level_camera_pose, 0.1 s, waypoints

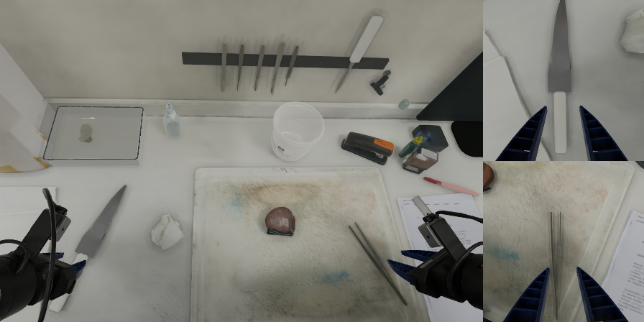R 398 647 105, -24 90 37, 88 5 46, 38. L -292 650 93, 10 93 35, 96 0 -29, 45. Camera 722, 7 89 45, 100 -8 0
R600662276476590537588505546038 L427663273510593535596500471045

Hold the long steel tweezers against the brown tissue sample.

R595664274475590536588506547037 L427665273510594534596500471044
